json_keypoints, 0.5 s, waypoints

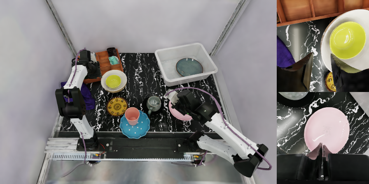R 193 -210 175, 60 21 -77, 71 -58 40, 0. L 430 308 142, 53 -10 -84, 11 -98 19, 31. Camera -186 23 975, 51 1 -86, 1 -100 -1
{"right": {"points": [120.5, -235.9, 267.4, 186.0, -204.5, 171.3, 200.2, -216.1, 179.3]}, "left": {"points": [366.3, 320.1, 242.7, 432.7, 282.8, 146.5, 427.1, 332.9, 136.9]}}

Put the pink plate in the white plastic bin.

{"right": {"points": [94.4, -228.4, 172.9, 151.2, -194.0, 69.1, 191.1, -221.4, 96.9]}, "left": {"points": [366.3, 320.1, 242.8, 432.7, 282.6, 146.5, 427.2, 333.1, 137.0]}}
